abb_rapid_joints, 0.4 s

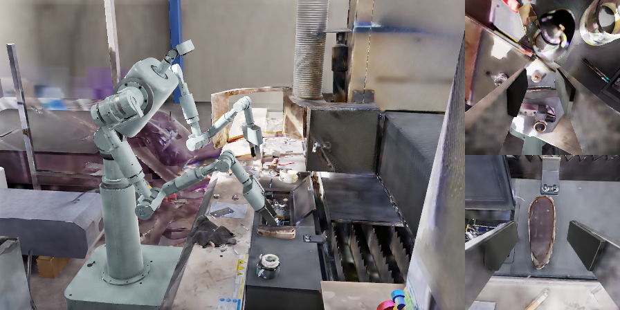R joints 154 -92 -81 -98 1 88 -11, 577 -323 55, 57 2 -82, 3 -100 0, 72. L joints -147 -97 122 -114 9 126 -59, 479 302 84, 18 11 -98, 54 -84 0, 40. Camera 573 -1774 844, -10 93 -34, 99 11 0
T_ROB_R: MoveAbsJ [154.0,-92.2,-81.0,-98.3,0.7,87.6,-10.9], vmax, fine, tool0;
T_ROB_R: g_MoveTo 71.6;
T_ROB_L: MoveAbsJ [-147.4,-96.6,121.5,-113.6,8.7,126.0,-58.9], vmax, fine, tool0;
T_ROB_L: g_MoveTo 40.2;

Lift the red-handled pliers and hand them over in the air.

T_ROB_R: MoveAbsJ [154.2,-92.2,-80.9,-98.7,0.6,87.9,-10.9], vmax, fine, tool0;
T_ROB_R: g_MoveTo 71.0;
T_ROB_L: MoveAbsJ [-147.5,-96.8,120.7,-112.5,10.0,124.7,-59.4], vmax, fine, tool0;
T_ROB_L: g_MoveTo 39.3;
